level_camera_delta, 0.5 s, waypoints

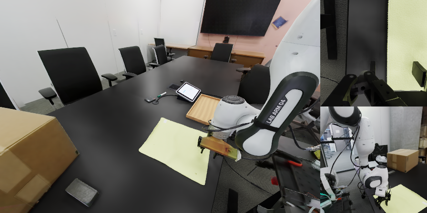R 269 555 359, 0 100 0, -90 1 44, 55. Camera 574, 1 57 82, 100 -2 0

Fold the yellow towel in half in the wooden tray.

R498513502500500500501
